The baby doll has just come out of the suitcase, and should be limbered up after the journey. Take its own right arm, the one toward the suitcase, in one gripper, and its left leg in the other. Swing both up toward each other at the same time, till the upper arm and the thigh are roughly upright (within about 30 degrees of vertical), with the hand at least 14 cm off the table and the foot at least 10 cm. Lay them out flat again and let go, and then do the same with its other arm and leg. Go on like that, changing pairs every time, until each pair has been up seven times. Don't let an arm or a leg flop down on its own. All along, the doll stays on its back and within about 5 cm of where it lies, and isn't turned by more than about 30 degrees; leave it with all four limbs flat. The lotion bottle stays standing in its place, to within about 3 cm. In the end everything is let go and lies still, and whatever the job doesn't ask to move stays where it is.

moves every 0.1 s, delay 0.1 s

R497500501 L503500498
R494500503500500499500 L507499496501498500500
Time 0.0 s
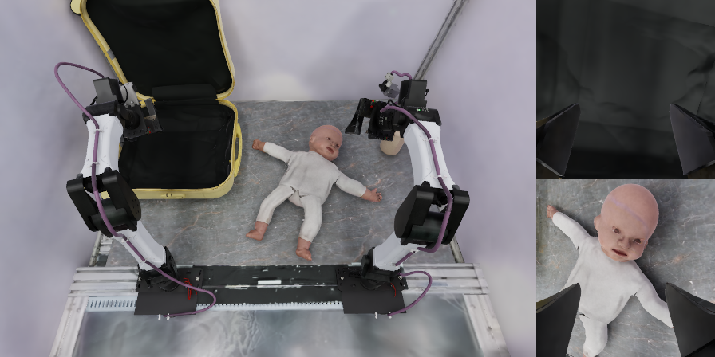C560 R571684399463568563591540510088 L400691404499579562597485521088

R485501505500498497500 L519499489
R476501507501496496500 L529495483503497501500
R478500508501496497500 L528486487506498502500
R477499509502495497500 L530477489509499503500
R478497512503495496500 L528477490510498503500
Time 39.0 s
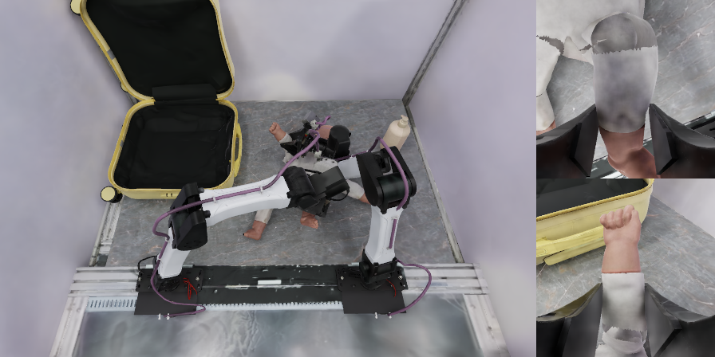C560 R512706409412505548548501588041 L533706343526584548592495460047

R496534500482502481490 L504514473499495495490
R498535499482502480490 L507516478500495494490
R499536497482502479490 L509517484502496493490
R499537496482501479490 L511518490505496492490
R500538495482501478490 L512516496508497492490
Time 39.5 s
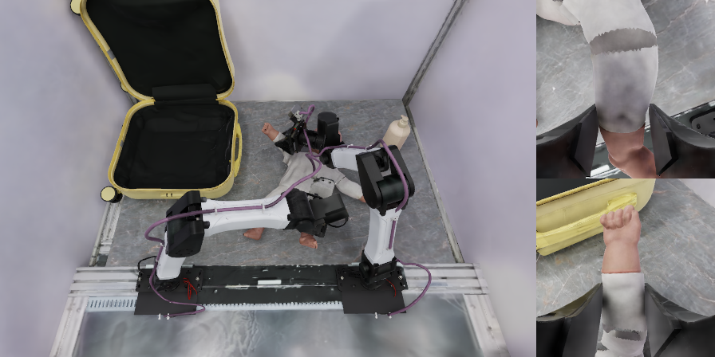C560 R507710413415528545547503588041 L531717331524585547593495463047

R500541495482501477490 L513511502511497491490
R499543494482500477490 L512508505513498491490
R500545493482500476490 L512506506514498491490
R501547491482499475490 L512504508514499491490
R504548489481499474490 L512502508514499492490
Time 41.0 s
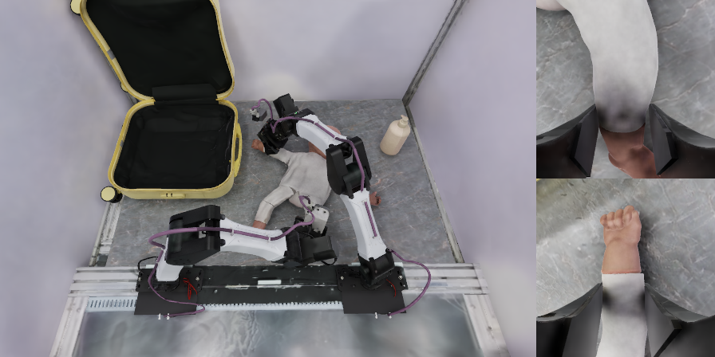C560 R499732417443579523547509588041 L531732329529567568592500461047

R506514495497499492490 L504507505503499498490
R504514497498499494490 L503509504503499499490
R502514499500499495490 L502510504
R502513499500499495490 L502510504
R502513499500499495490 L502510504
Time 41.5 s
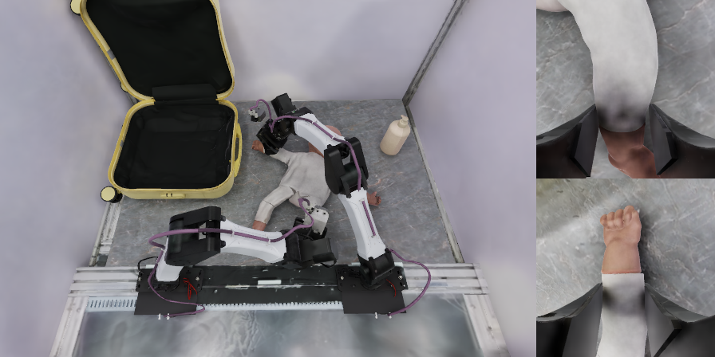C560 R499732417444580522548509587041 L531732329529565570592501461047

R502513499500499495490 L502510503
R502513499500499496490 L503510503
R502513499500499496490 L503510503
R502513499500499496490 L502510503
R502512499500499496490 L503510502
R501512499500499496490 L503510502
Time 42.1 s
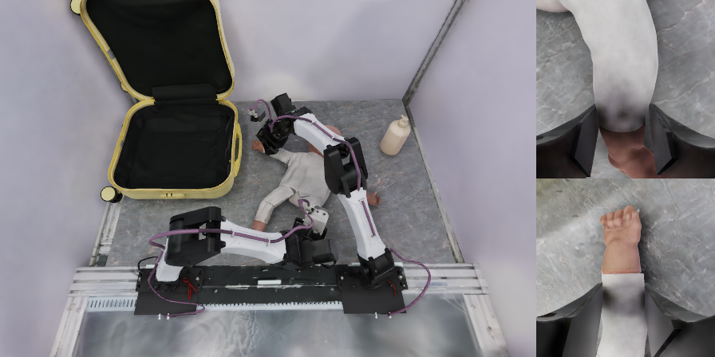C560 R499732417445581522548509587041 L531732329529565570592501461047

R501511498500499497490 L503510503
R501511498500499497490 L502510503
R501511498500499497490 L503510502
R501497499500499497540 L503497501500500500537
R501483499500499497540 L503484501499500500537
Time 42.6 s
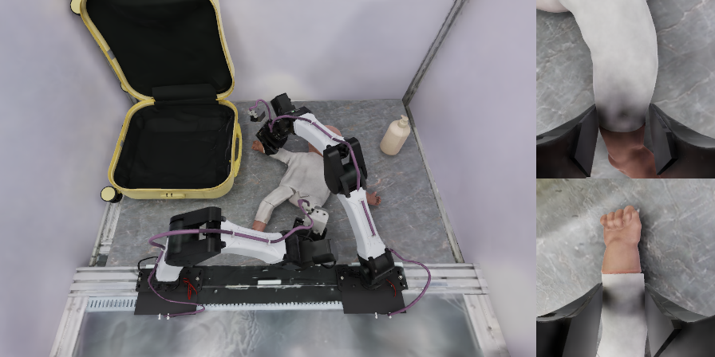C560 R499734417447582522548507588062 L531732329529565570592500461066

R505472496500499499540 L500480501499500502531
R507454496502500503510 L497476501499500504500
R516440493505501506506 L496466502
R522426491507501509500 L495457503500501500500
R519427493508501509500 L496461503
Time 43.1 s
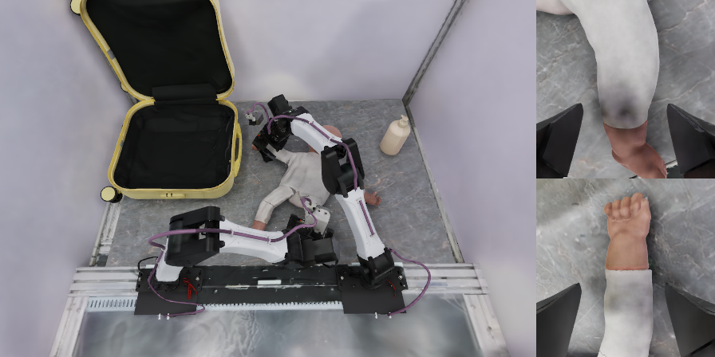C560 R502732413451585518546508588087 L530729329526566570592505461082

R522427496510502511500 L493459506500501496500
R524437493509502511500 L489463509500502496500
R530451482506501511500 L481469512500502498500
R532451482507501511500 L474475513500502499500
R532449483509501513500 L473482511
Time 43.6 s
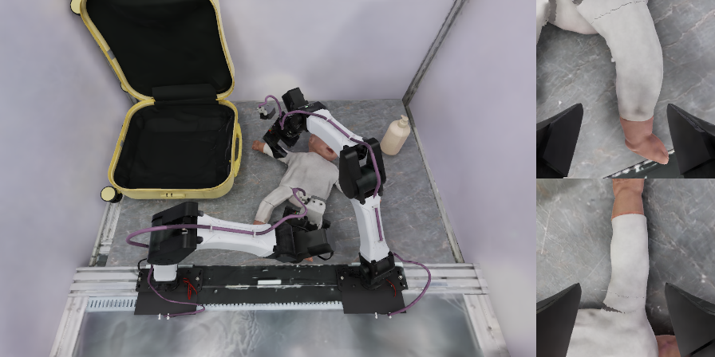C560 R514718407448582524549505587087 L524718333529563572593501462082

R531448484511500513500 L475487509499504499500
R530452481512500514500 L477489509499504498500
R530456479511499514500 L478489509499504497500
R531462476511499514500 L479488509500504497500
R531464476511499513500 L480489509500505497500
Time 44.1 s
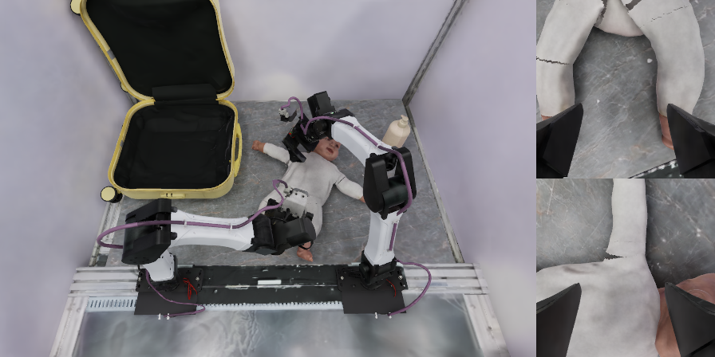C560 R527711400444577530551503586087 L513716337529563572593501462082

R521468482510499512500 L488490506500505497500
R521470481510498512500 L489491506499505497500
R522473480510497512500 L489492506499505497500
R521478478509498511500 L489494505499504497500
R525478476509498511500 L487494505500504497500
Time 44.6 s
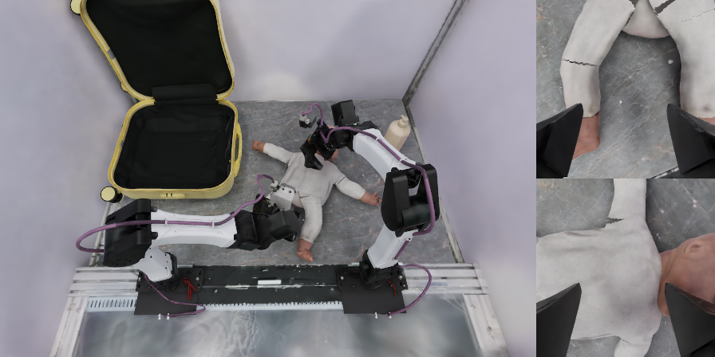C560 R539709392441573534552502585087 L505716340530562572592501461082

R524478476511497512500 L489493505500504497500
R523481476510497512500 L489495505500504497500
R525485474510497512500 L489495507500504496500
R524487474511497512500 L490496507500504496500
R524490472511496512500 L491497506500504496500
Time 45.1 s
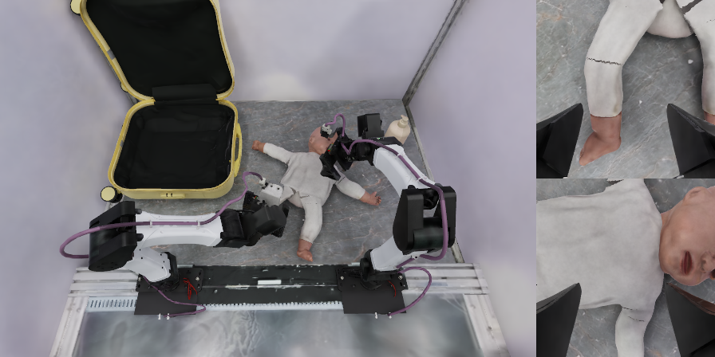C560 R551709383437567540553500585087 L498716343531561573592500461082

R526493472511497511500 L495500505500504495500
R526495474512497510500 L498504504500503495500
R521497476511497510500 L500505503500503495500
R520503478511497509500 L503508502500503496500
R520507480511497509500 L506509502500503496500
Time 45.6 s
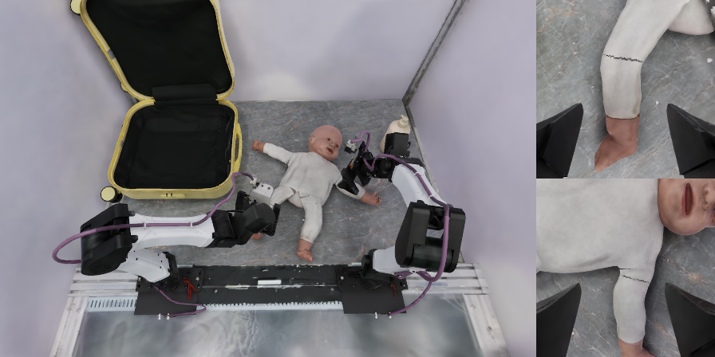C560 R565714375435561546556497583087 L494720345531560573592499461082

R515505483510497508500 L508507501500503496500
R514509486509498507500 L507511501499503497500
R511513488508497506500 L506513500499503498500
R509517488506498507500 L505514500499503499500
R508518492505499507500 L505513500499503499500
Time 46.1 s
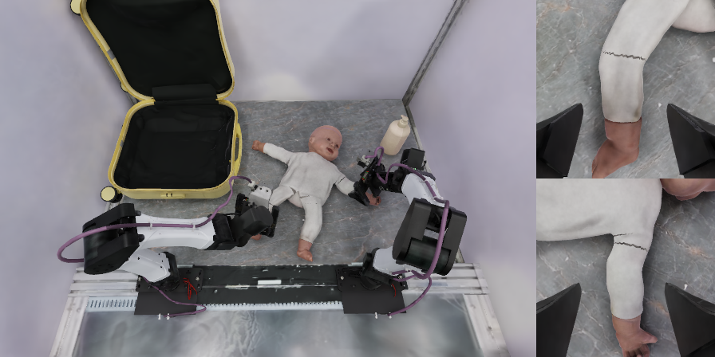C560 R574722370435558549557495582087 L494724345532559574592498461082

R504513497505499507500 L506510500499503499500
R502508501505500507500 L506509500499503499500
R501505501505500507500 L506507500498503499500
R499500500505500507500 L505506500498503499500
R498499499504501507500 L504506499498503500500
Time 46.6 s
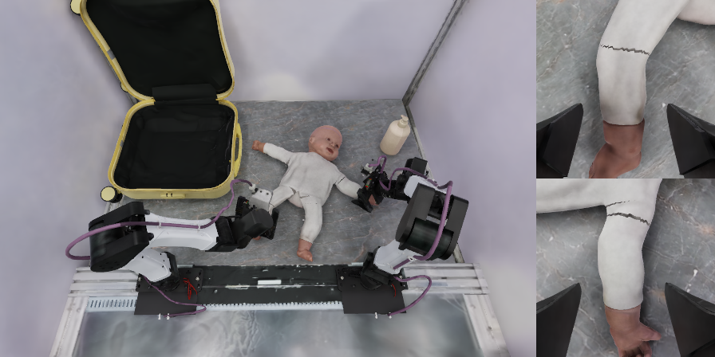C560 R578730370435558549557495582087 L494727345533559574592497461082

R496498499503501508500 L503506499498503500500
R496499498502501508500 L503507498498503500500
R496500498501501509500 L503508498498503501500
R496497498502501508500 L503507499498503500500
R495496498502501508500 L503507499498503501500
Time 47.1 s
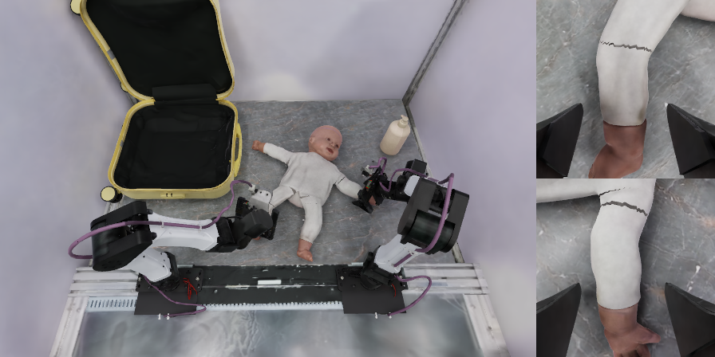C560 R579734370435559548557497582087 L494729345532560573592498461082

R495494498502501508500 L502507498498503501500
R494493497502501508500 L503505498498503501500
R494492497502501508500 L503504498498503501500
R495490498503501508500 L503503499
R495490498503502508500 L503503499499503500500
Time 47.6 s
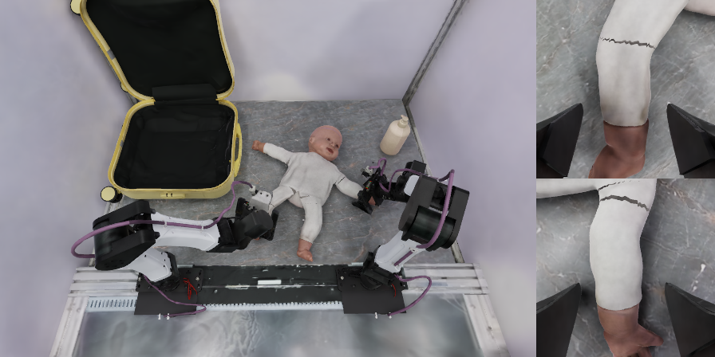C560 R579735370434559547557497582087 L493730345532561573592498461082

R495490498503502508500 L503503499499503500500
R494490498503501507500 L503502499499503500500
R494490498502501507500 L503502499
R494491498502500506500 L503501499
R495492499502500504500 L502500499
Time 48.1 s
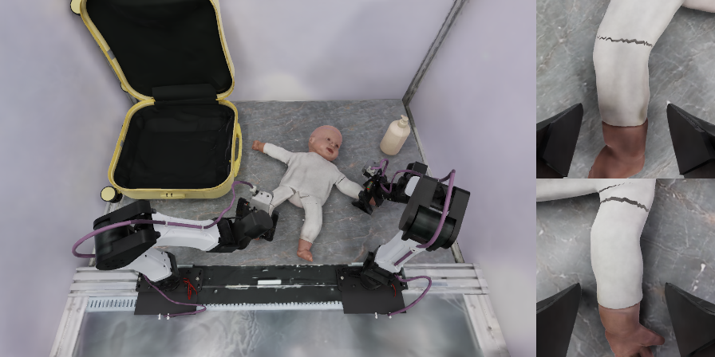C560 R578733370432554549558498582087 L494731344533561572591498459082

R496494499
R497496498
R499499499
hold
R500502499
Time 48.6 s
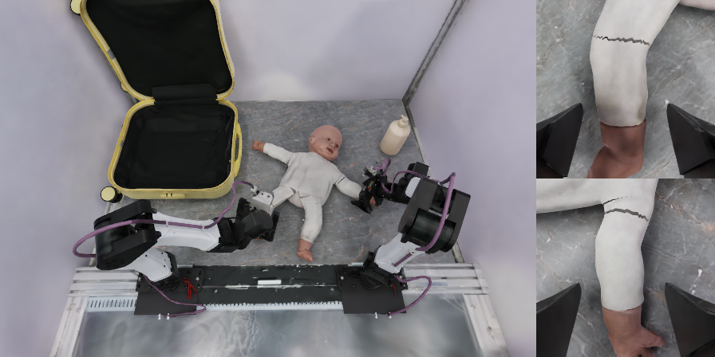C560 R577732370431552550558498582087 L494731344534561571591498459082

R500502499
R500502499
hold
hold
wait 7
R501502500499500500460 L500499501500499500460
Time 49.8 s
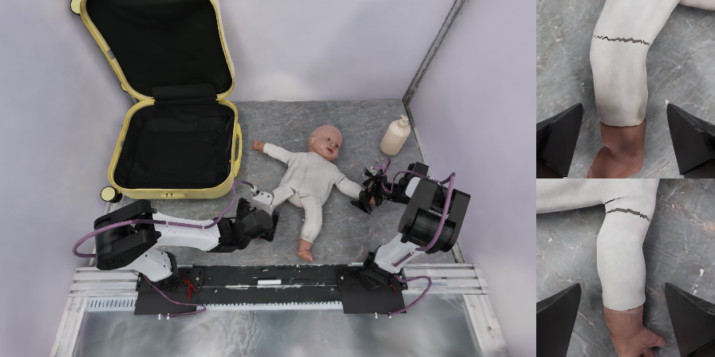C560 R577732369431552550558499582082 L494731344534561571591498459077

R501502500499501500460 L500499501500499500460
R502504494493502497460 L495503498497500503460
R504506489487503494478 L491505495495500507484
R506500486482504488482 L488503492492500510486
R509495485479504482486 L485502490489501513486
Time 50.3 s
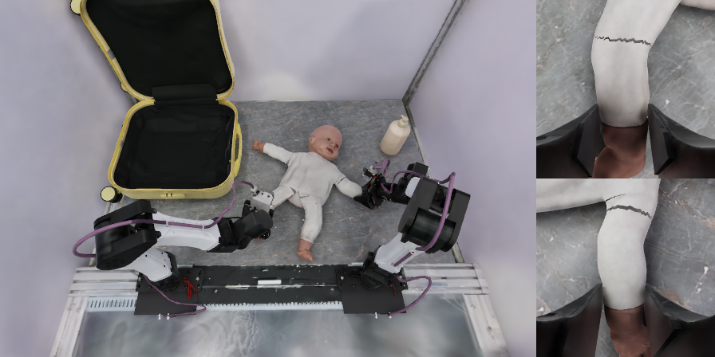C560 R577732368432556547559503581040 L494731344532563571591499459044

R511488489479504477487 L484499490488501514486
R513483493481504476488 L484496490487501514490
R512480496483504476490 L484493490488501514490
R511479497484504476490 L484492490488501513490
R510478498485504476490 L484490490488501513490
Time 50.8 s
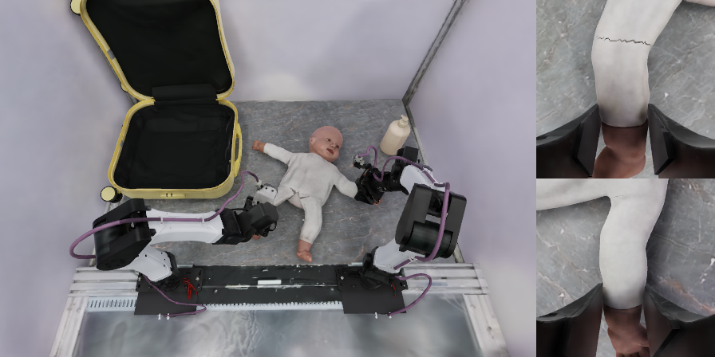C560 R576727367449580531559507580040 L493727343526573563591503459044

R509476500486504476490 L485488491488501513490
R507475503487503476490 L486484493488501513490
R507475506488502475490 L488483494488501513490
R506477508489502475490 L492481497489501512490
R505478510490501475490 L495480500489501512490
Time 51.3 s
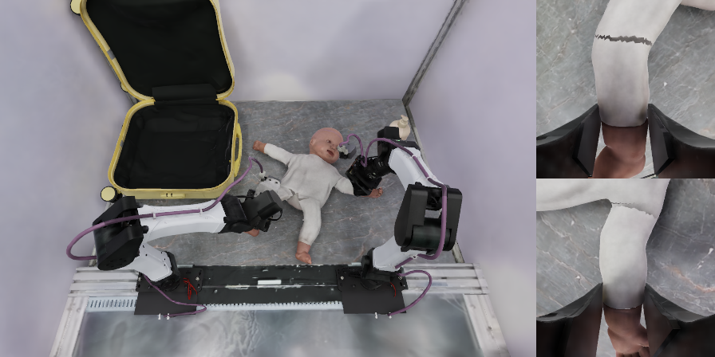C560 R573720367469594513560509579040 L493719343519581555591507458044

R503478511490501476490 L499478504491501510490
R501478513491500476490 L503475508493501508490
R499479514491499476490 L508475513495501506490
R497479515492498476490 L513475517497501504490
R495480517493498477490 L517478521498501503490
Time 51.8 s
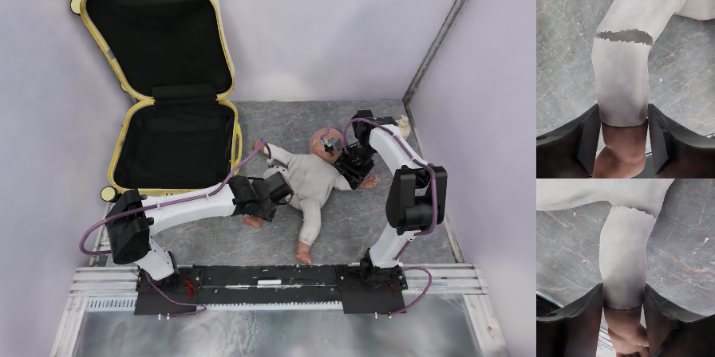C560 R570715370490599497561509579040 L496710346514586549590509458044

R493481518493497479490 L521481525
R491485520495497482490 L523485527
R489488521497497484490 L523490527
R490492522500498488490 L520496523500502500490
R490495523502498490490 L517498519
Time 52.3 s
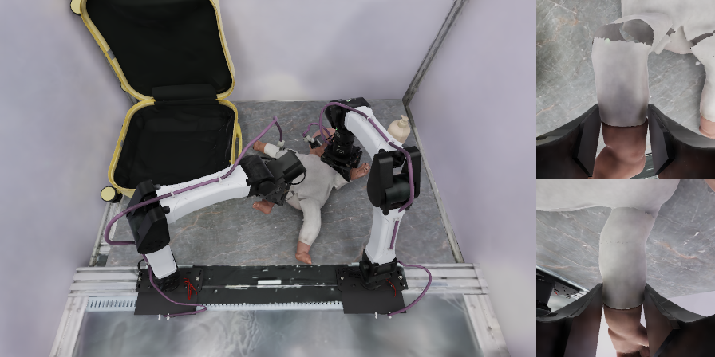C560 R565711375509598483558508581040 L504704356513586550591509459044

R491498523505499494490 L513500514
R492501524507499496490 L512500511499501500490
R493503525511498501490 L507500506500500499490
R493505528514497504490 L503500500500499498490
R495506530518496510490 L497501492501497498490
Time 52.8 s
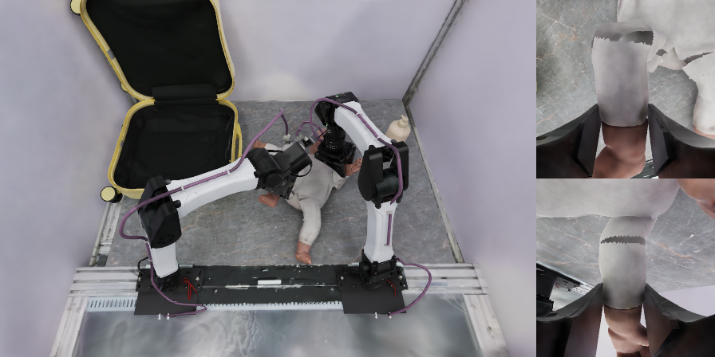C560 R562710377511598482557508582040 L506703359513586550591509459044

R496507531522494515490 L492503485501495497490
R500507529526493520490 L486508478502494496490
R504506526527493522490 L482512472501493496490
R508506522526492522490 L484518472501493496490
R512506520526492521490 L488523475501493495490
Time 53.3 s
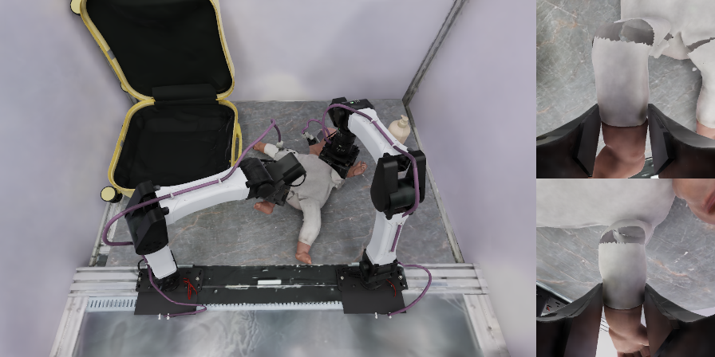C560 R564712376486599500553507585040 L501706351514584553593508463044

R516508517525491520490 L495528481503494494490
R519510515526490519490 L499532485505495493490
R521513514525490518490 L504531492507496492490
R523516514525490517490 L508528497509498490490
R521520516525491516490 L513521503511498487490
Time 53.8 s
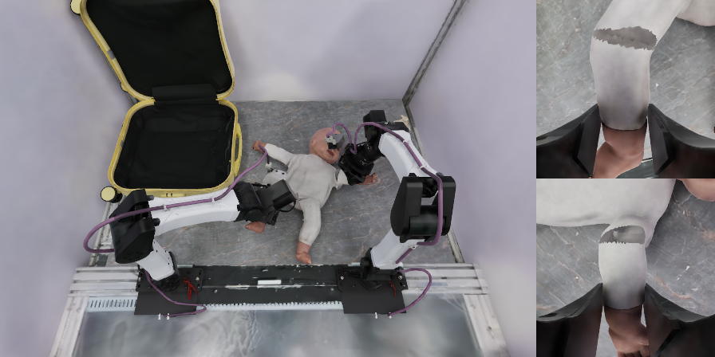C560 R570715372462591516550506586040 L495719343511584554593509466044

R518522518526492516490 L516513508513498485490
R511519522527493517490 L519506511515498483490
R505510526530493520490 L520502512516498483490
R501504527530494521490 L519501512515498483490
R500502526530495521490 L519500511515498484490
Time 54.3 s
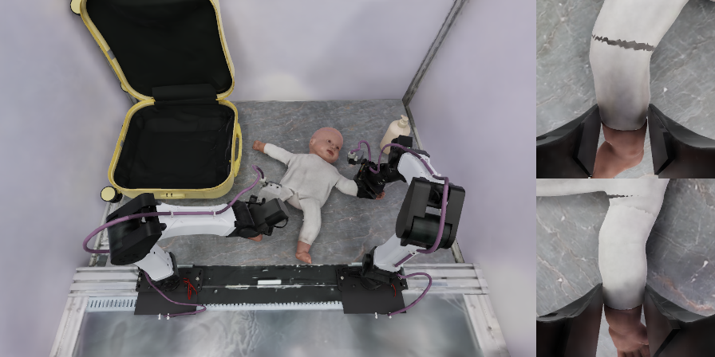C560 R577727368444579527550506586040 L494729342517577561594506466044

R501504525528496519490 L516500510513499486490
R501504523526496516490 L515499508512499488490
R501500522522496511490 L513497508509499489490
R501498519519497508490 L511499506507499491490
R501499517516497505490 L509501505505499493490
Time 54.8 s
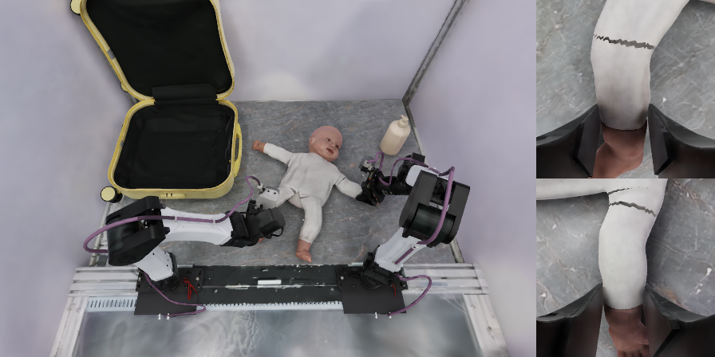C560 R578732369431562538552504586040 L495732343522569569594503466044

R501501514514497504490 L508502503504499494490
R501502512513497503490 L506503502503499495490
R502504510511498502490 L504505501502499496490
R502506507508498501490 L502507500501499497490
R503508505506499500490 L500508499500499498490
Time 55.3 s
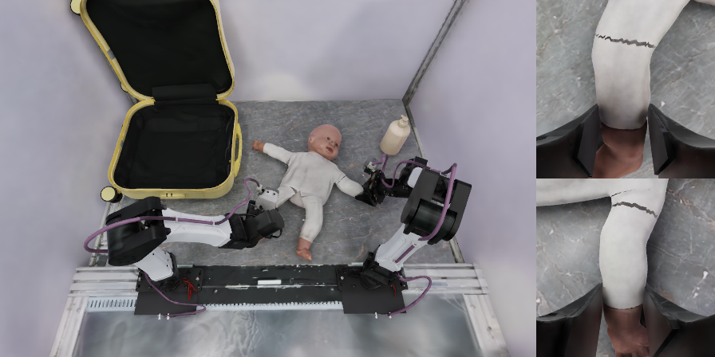C560 R578733370428556541552504585040 L496732344524567570594502466044

R503508504505499499490 L500508498
R503508504505499498490 L500508498
R503508504505498497490 L500508498
R503508504504498497490 L500508498
R503508504504498497490 L500508498
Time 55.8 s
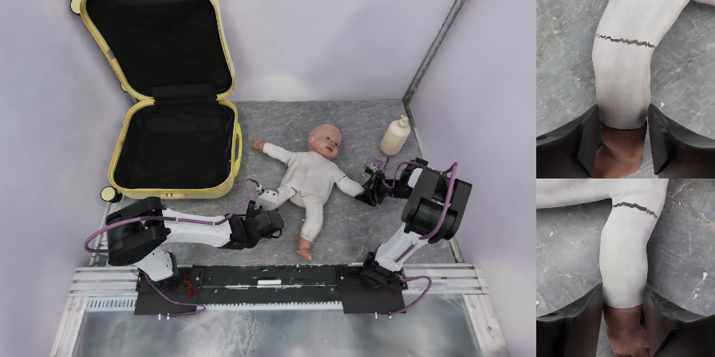C560 R578733370428555542552504585040 L496732344524567570594502466044

R503508504504498497490 L500508498
R503508504504498497490 L500508498
R503508504504498497490 L500508498
R503508504504498497490 L500508498
R503492504504498497540 L500496498499499499540
R503477504504498497540 L500483498499499499540
R499467503500500498540 L497482497499499501533
R496459504497502498512 L496480497499500502500
R491453512497503496508 L497480497
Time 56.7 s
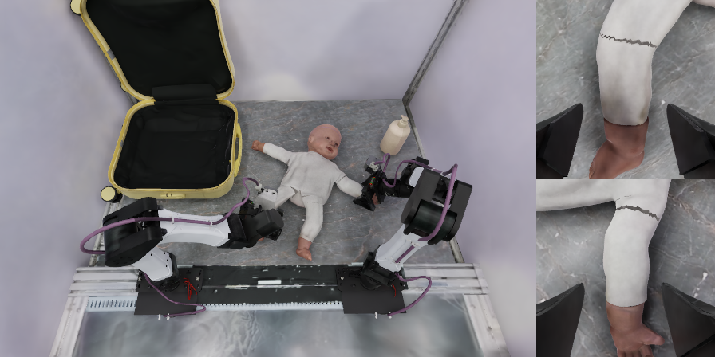C560 R577726371428556541552504585086 L495728344524567570594501467082

R484454515496503496500 L496482496498500503500
R486464514497503496500 L497485496498500503500
R484467517498504495500 L502480496
R482469520498505494500 L506478496500500500500
R487473519500504495500 L506482495
